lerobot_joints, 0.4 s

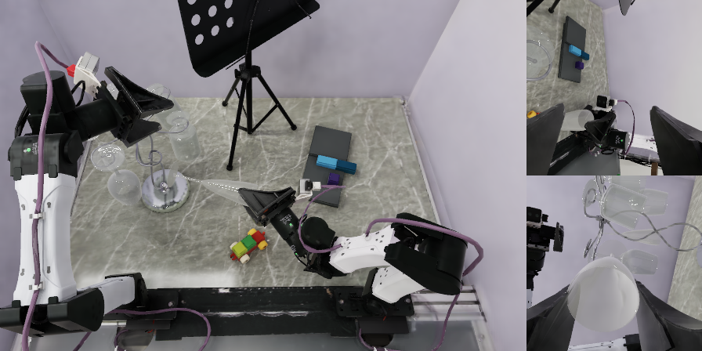R joints 64 84 19 75 26 79, 204 25 251, 78 59 21, 24 3 -97, 53. L joints 4 69 92 -48 46 -48, 281 195 443, 69 -66 -29, -10 -48 87, 89. Camera -180 5 966, 52 -3 -85, -2 -100 2
{"right_j1.pos": 63.7, "right_j2.pos": 83.6, "right_j3.pos": 19.2, "right_j4.pos": 75.3, "right_j5.pos": 26.3, "right_j6.pos": 79.0, "right_grip.pos": 59, "left_j1.pos": 4.4, "left_j2.pos": 68.8, "left_j3.pos": 91.8, "left_j4.pos": -48.0, "left_j5.pos": 46.1, "left_j6.pos": -47.7, "left_grip.pos": 99}

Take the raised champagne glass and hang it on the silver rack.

{"right_j1.pos": 61.2, "right_j2.pos": 79.9, "right_j3.pos": 21.2, "right_j4.pos": 79.2, "right_j5.pos": 25.9, "right_j6.pos": 91.5, "right_grip.pos": 38, "left_j1.pos": 5.0, "left_j2.pos": 68.2, "left_j3.pos": 91.4, "left_j4.pos": -45.7, "left_j5.pos": 50.3, "left_j6.pos": -49.3, "left_grip.pos": 100}
